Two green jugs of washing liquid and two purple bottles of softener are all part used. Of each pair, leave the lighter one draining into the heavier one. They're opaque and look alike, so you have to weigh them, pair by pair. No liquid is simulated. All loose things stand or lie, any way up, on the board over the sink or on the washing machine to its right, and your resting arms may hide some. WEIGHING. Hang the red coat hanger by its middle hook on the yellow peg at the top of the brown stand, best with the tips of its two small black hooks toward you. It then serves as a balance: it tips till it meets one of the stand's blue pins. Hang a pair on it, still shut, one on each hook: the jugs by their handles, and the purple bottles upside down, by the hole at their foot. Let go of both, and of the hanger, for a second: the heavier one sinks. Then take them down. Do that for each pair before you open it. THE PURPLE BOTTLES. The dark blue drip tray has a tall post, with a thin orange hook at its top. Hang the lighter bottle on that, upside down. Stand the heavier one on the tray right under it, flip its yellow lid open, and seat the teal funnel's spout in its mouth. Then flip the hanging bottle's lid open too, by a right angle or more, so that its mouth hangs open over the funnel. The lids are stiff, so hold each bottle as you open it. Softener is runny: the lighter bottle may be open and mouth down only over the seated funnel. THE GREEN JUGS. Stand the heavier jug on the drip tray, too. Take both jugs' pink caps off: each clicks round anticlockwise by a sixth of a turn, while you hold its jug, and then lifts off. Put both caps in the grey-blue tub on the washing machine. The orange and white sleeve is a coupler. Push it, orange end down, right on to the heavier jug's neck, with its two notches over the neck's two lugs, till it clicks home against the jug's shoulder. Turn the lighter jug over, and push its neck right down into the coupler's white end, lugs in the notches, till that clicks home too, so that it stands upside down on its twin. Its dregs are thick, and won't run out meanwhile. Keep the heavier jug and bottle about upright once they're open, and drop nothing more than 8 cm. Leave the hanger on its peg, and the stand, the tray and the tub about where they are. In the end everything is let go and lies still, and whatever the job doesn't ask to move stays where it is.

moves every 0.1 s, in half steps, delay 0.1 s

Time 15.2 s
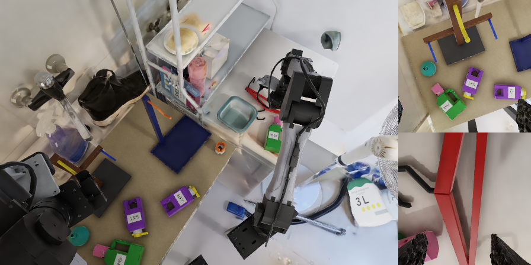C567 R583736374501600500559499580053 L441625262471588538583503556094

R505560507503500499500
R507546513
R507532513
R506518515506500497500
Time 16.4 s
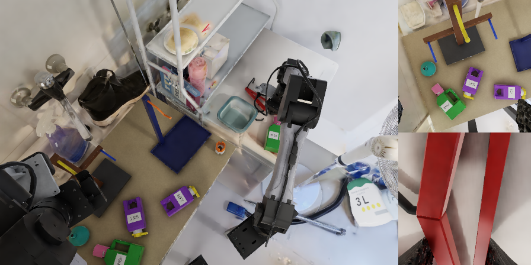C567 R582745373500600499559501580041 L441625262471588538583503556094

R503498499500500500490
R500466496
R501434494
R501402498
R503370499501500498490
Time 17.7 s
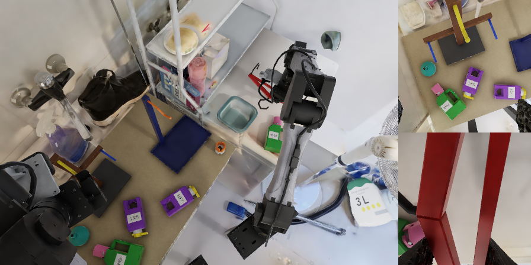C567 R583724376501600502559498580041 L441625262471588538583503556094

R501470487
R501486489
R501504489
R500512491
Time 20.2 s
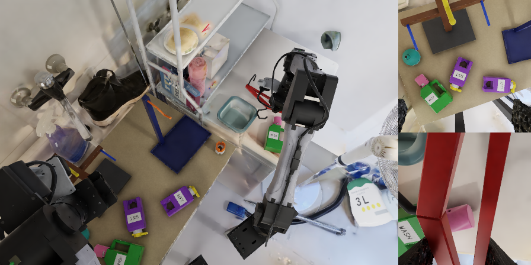C567 R580725364497599488557511581041 L446635264480591536580494559085

R426430439487482520490 L557542541524488472500
R421432431485482524490 L561546543525486468492
R419440428482482524490 L557544545525486468492
R421444424480482523490 L556540547526486469500
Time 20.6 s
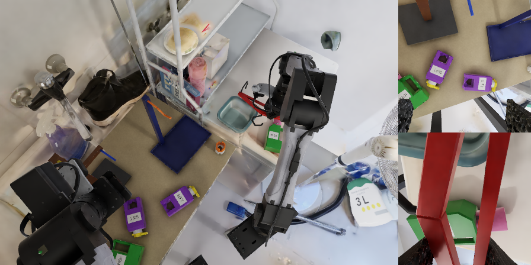C567 R572722354493598480550521584041 L454645267491591540575480563075

R421444424480482523490 L556540547526488469492
R419442423480482523490 L558540548526488466492
R421440424480484523490 L555536549526488466500
R420440422480484523490 L559538546524490465492
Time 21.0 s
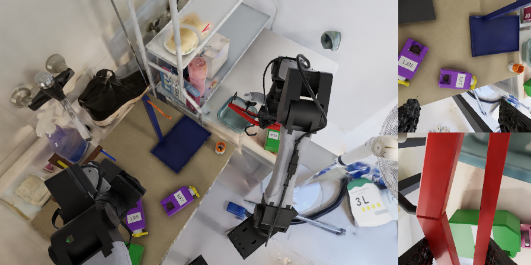C567 R562719342487594468540535585041 L463657272504589546565463567066

R419440419479484525490 L563540544522490464493
R423442421479486525490 L561538538521492466500
R424442419479486525490 L563538535520494468500
R426442416478486524490 L564538533518494467500
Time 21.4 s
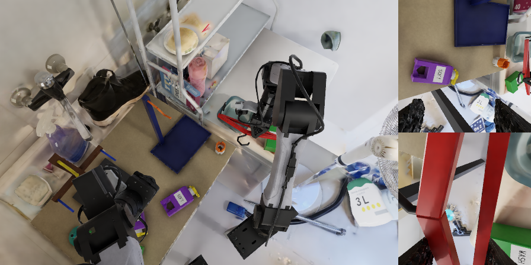C567 R553717332484589458531545584041 L472667275516586549555451568059

R427442416479486522490 L563536530518496467500
R427444414478486524490 L562536528518496467500
R426446411476488523490 L562536528517496466500
R428448410476488523490 L562532528517496466500
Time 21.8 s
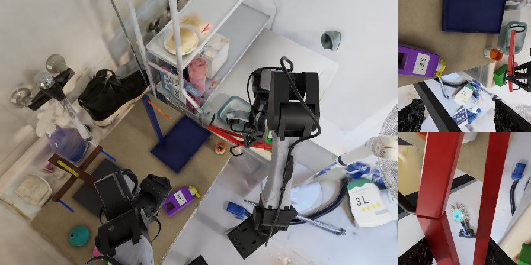C567 R545715320482584449521554581041 L481678276527582551544442568059

R428450410474488522490 L561530529517496466500
R428452410474488522490 L559532530515496465500
R428454410472490521490 L557534529513498464500
R427456409470490522490 L552534526509498464500
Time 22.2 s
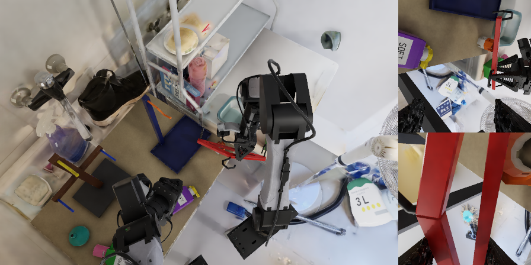C567 R536714308481577439512563577041 L490686278538575554533435568059

R427456412471490520490 L548530524508498465500
R431458418471490520490 L544524524507498470500
R445460433475494516490 L536512522508498477500
R452462442476496514490 L529508523507500483500
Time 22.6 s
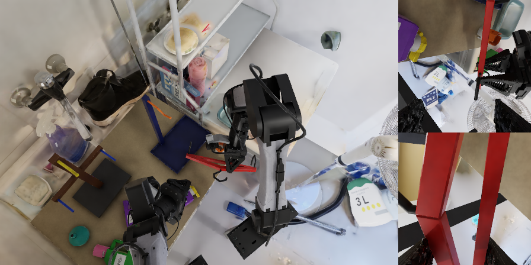C567 R528714299483571431502570572041 L495694279546571554523432570059

R460464444474498513490 L522504521506502489500
R463466443474498511490 L520508518504502493500
R465466444474498511490 L520510513504502493500
R470468447473500508490 L518510510503502495500
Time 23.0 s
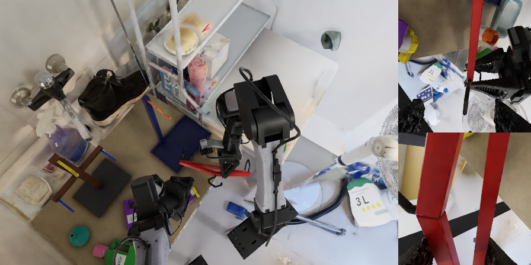C567 R524713295483568429497572569041 L497695282547569555521431569059

R473470449474500506490 L514510508
R477470451474500506490 L512508507
R479470452474500506490 L511508506499500497500
R478470453474502506490 L511510506
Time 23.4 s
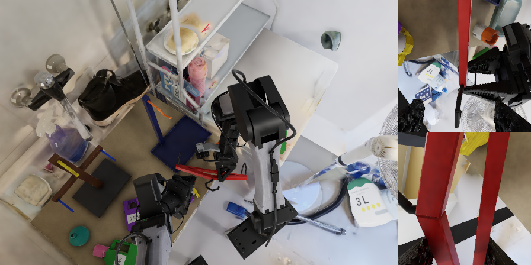C567 R521713292483566427495574567041 L499696283548568555521430568059

R479470454475502504490 L510512503
R484470459475502504490 L507508504
R485470464477502504490 L506506501
R488470468480504503490 L504504500
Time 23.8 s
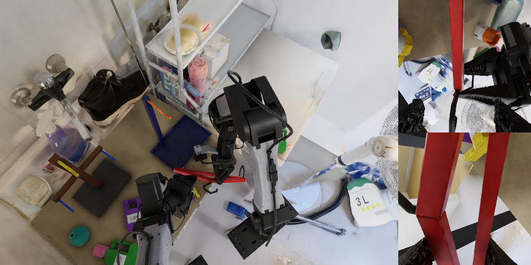C567 R520714290484564425494575565041 L499697283548569555520431569059

R490468469480504503490 L505504498
R490468469480504503490 L506504497
R489468471480504503490 L506504497
R493470471481502501490 L505504498
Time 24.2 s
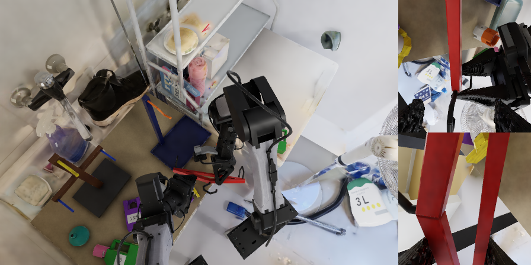C567 R519713289482562424493576564041 L499697283548568555520430569059

R497472476484502500490 L504504497
R501478482487500499490
R502486488491500500490
R503492495
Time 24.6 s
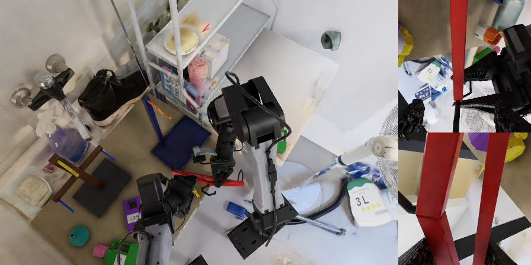C567 R518710286481557420493580559041 L500698283548568555520431569059

hold
hold
hold
R501504503
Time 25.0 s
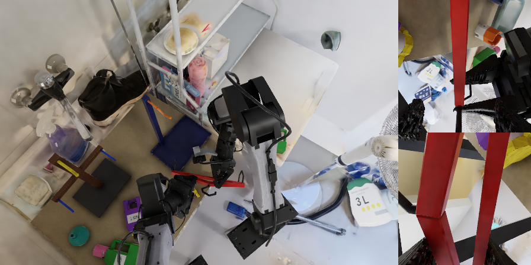C567 R519709286481556419493581558041 L500698283548568555520431569059

R501504503
R501504503
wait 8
L509508512
L517516523
L517516523
L509516525
L502512529507494504500
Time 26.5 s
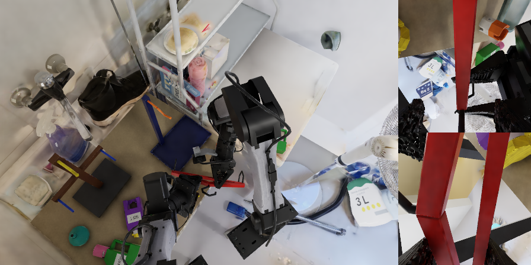C567 R519710286481556419493581558041 L504701284551568552520431570059

L502516526504496505500
L501516523502496505500
L497510521502494505500
L496510520503494506500
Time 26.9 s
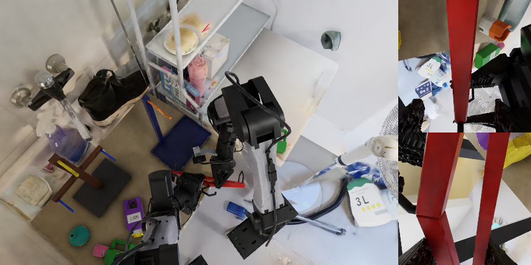C567 R519710286481556419493581558041 L506704286552568552520432570059

L496510520503496506500
L497512519502496505500
L498512517500496504500
L495506518502496505500
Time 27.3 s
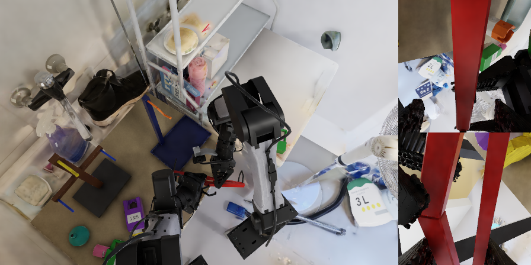C567 R518710286481556419493581558041 L507705286552568551520432570059

L492502518503496506500
L489498519504496505500
L489498517504496505500
L490500515503496506460
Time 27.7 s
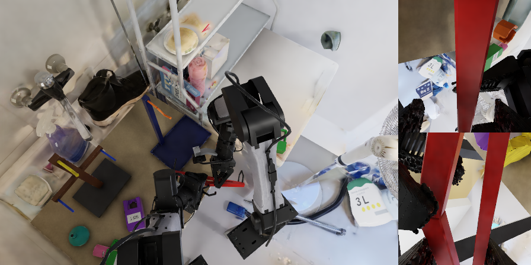C567 R519710286481556420493581558041 L507706287552568551521432570059

L490500515502496505460
L491500513503496504460
L493498512503496504480
L493502505499496502490
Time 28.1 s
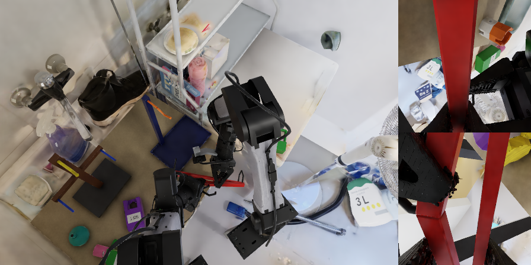C567 R518710286481557420493581559041 L507705288551568553521431569011

L494502503499498502490
L494502503499498502490
L495502504
L495500504
R501496498 L496500503
R502496496 L496500503
R502498496
R500496496
R500496496
R502498496
R502498496498500499525
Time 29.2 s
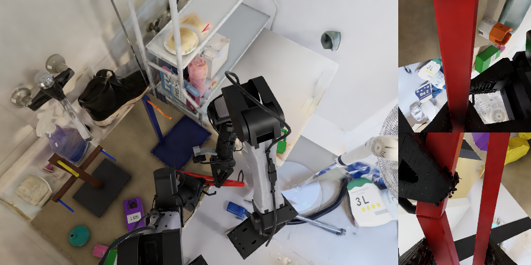C567 R518710286481557420493581559041 L507705288551568552521431569011

R502496496498500499525
R507486488493498496523
R513476480487496495500 L508500493
R515468510492498493500 L513500489498506495490
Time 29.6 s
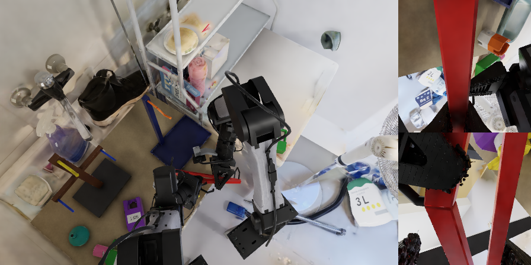C567 R519710286482556419493581558065 L505706290547570554521432570011

R515462543498500495500 L511500488498506495490
R513464546 L510500490500504496490
R509468558510502494500 L508500490
R509474558519502490500 L508500490
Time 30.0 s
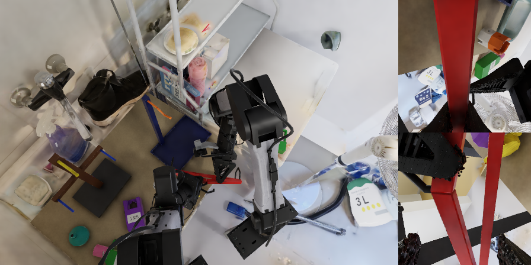C567 R520706292483557420495581559065 L505706290548570554521432570011

R503470557536502485500 L507500492
R498464554548504483500 L507502492
R492458548555506483500 L503500495
R486466542560508483500
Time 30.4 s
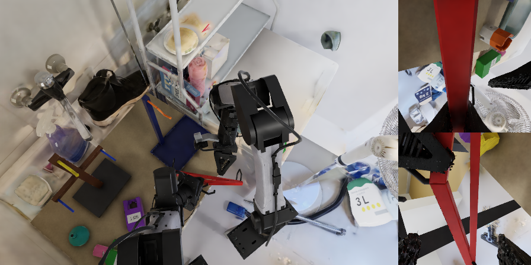C567 R521701298486571431502570571065 L506706288549569552520432571011

R479478534560508483500 L503506490494500499490
R477482533563508485500 L507514479486502497490
R473480533565508490500 L483502472480490491490
R467476534567510494500 L458488472475478488490
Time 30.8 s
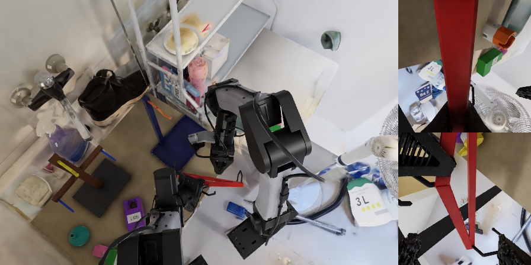C567 R519696297493584447507554584065 L507707287550570551520433572011

R462472536569510499500 L435470473471468486490
R458470539569512504500 L426454477474462486490
R462478543553512507500 L449458485480472487490
R458474548552516513500 L451458482478472486490
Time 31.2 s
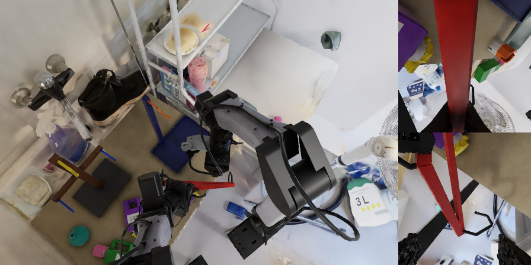C567 R516691296495596473510528596065 L495703283545573551503441581011

R453468547553518516500 L447458475475470484490
R455468544548514517500 L451458482478472486490
R446454548551518524500 L444450481478468486490
R440448551553524529500 L442446473473466483490
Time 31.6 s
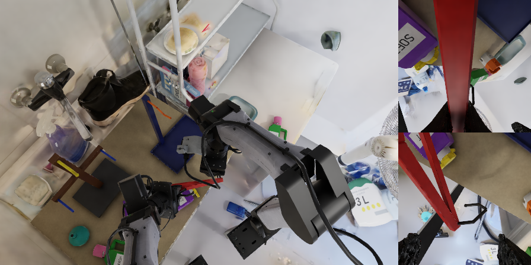C567 R512687297492599488515513598065 L488698281542575551489448585011

R432436549553528536500 L429438468469458481490
R424424552554532543500 L425432466468456480490
R422418555549536548500 L432434458469458478490
R421418552544538552500 L436436451467456477490
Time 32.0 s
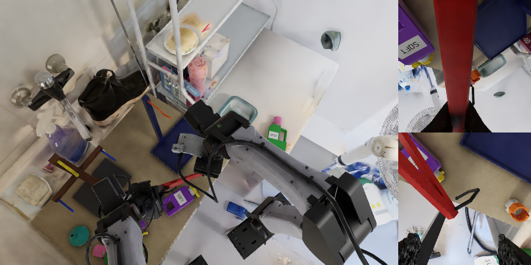C567 R507680297480598507525498597065 L474690279536578552466459585011

R421412552541538554500 L437434445467456477490
R422406551538536555500 L435430444468456480490
R422396551536534559500 L431428443468456480490
R423390549535532561500 L430430441468454480490
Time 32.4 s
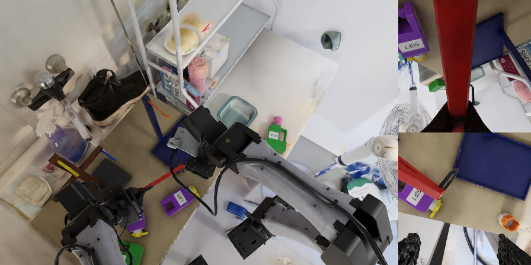C567 R500672298467592520540494591065 L460679274530580552445469578011

R426382548536532563500 L430438445466454479490
R427376545535530565500 L432448449465454476490
R434380541534528562500 L444462460466460474490
R441388541530524558500 L459472466471466475490
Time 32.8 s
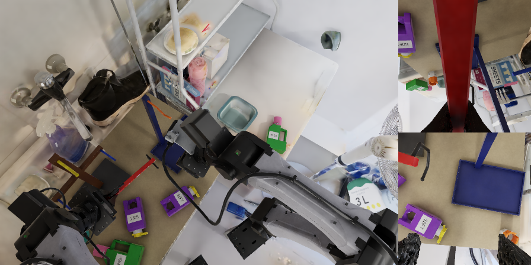C567 R495662299454583532552496585065 L445669270523583551428479566011

R449398538528520552500 L473482471472472476490
R454404538527516547500 L482486474475478479490
R457410533527512542500 L486488476477482483490
R459416532525510537500 L492490482481486485490
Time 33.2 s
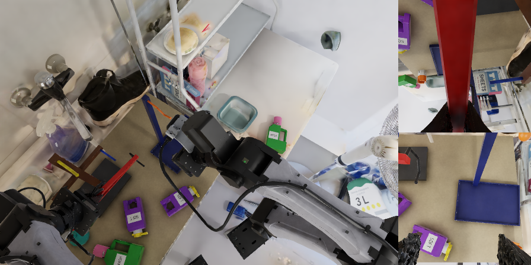C567 R493658300449578538558498581065 L440667270524584549421487560011

R462424532525508534500 L494492483483490486490
R465428531524506531500 L493494487484492487490
R466428532524504531500 L492494489484492487490
R465428531524504531500 L492492489483492489490
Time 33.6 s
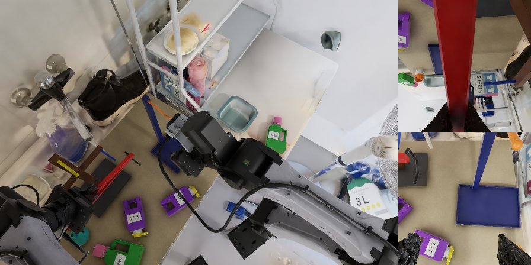C567 R492657300449576539560499580065 L437667271525585547420491559011

R465428531525504530500 L495492488485494490490
R467434530521504528500 L502494485485494490490
R470444525519502524500 L505496482485494490490
R474454522516500520500 L508496482487494491490
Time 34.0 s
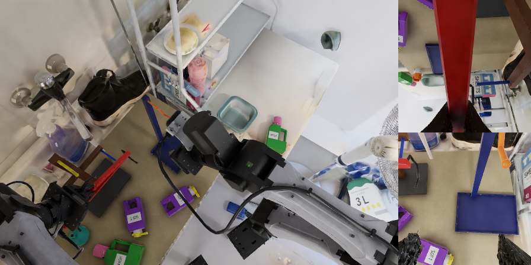C567 R491653302445571543561499579065 L436666272526585546419493558011

R479460518514500517500 L508496482487494491490
R483470514509500512500 L508496482487494491490
R488480509507500508500 L508496482488496493490
R492486507504500505500 L507498483489496494490
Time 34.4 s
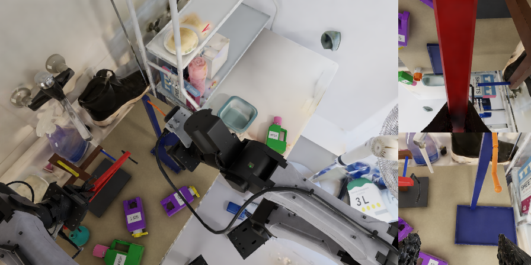C567 R489649303441566547561499579065 L436666271526585545419495558011

R495492504 L508500486492496493490
R497496501 L506500489494498494490
L503500495
hold
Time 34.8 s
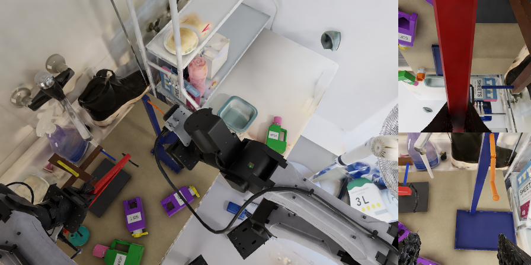C567 R488648304440564548561499579065 L436665269528586542418499557011

hold
hold
hold
hold
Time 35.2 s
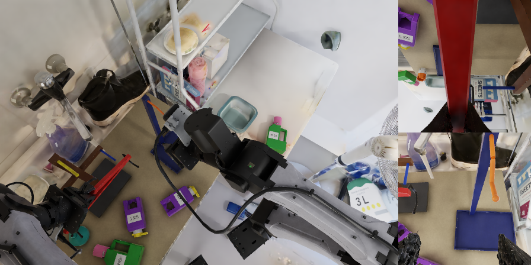C567 R488648304440564548561499579065 L437666269528586542418499557011

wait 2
R502504501
R502504501 L490496510501500498490
R502504501 L480494519501498494490
R503504499 L468490528
